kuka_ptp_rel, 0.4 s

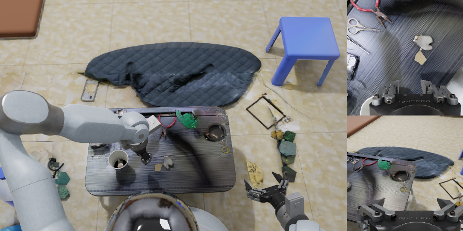R joints -120 74 72 135 20 -32 -36, 296 -335 450, 78 20 -59, 25 -97 0, 102. L joints -45 -70 109 -103 -127 41 -18, 406 73 365, 2 -3 -100, -80 -60 0, 43. Camera -40 -24 1542, 47 -2 -88, -4 -100 0

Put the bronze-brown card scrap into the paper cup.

L: PTP_REL {A1 0.52, A2 -11.47, A3 4.08, A4 5.49, A5 28.15, A6 -3.62, A7 24.91}
L: GRIP(43.8)
